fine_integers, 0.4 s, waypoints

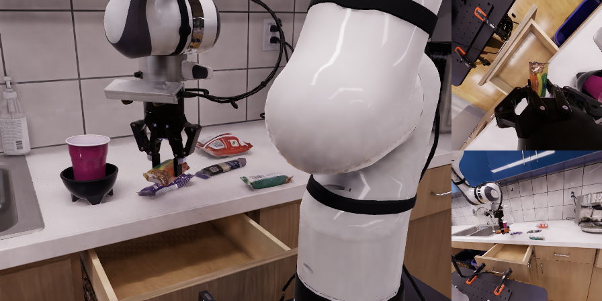R 438 54 292, -3 1 -100, 73 68 -1, 42. Camera -309 310 568, 85 -44 -29, -46 -89 0
43829,5394,29164,-12443,-28508,-5,4219

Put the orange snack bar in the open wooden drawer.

38468,5901,25164,-11882,-29074,87,293
